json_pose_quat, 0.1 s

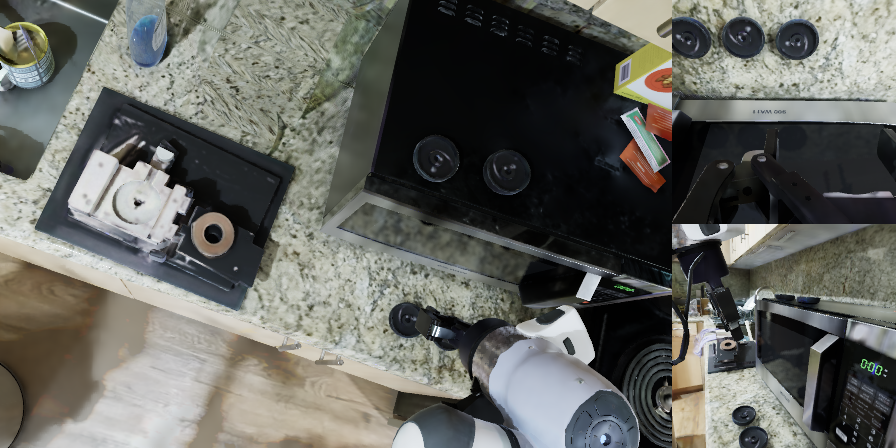R 491 -153 228, 33 -9 -94, 28 96 1, 73. Camera 452 208 1006, 21 -25 -95, -5 -97 24
{"arm": {"position": [0.491, -0.153, 0.228], "rotation": [0.174, 0.139, 0.975, -0.020], "gripper": 0.073}}

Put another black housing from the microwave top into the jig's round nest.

{"arm": {"position": [0.491, -0.157, 0.316], "rotation": [0.173, 0.148, 0.973, -0.028]}}
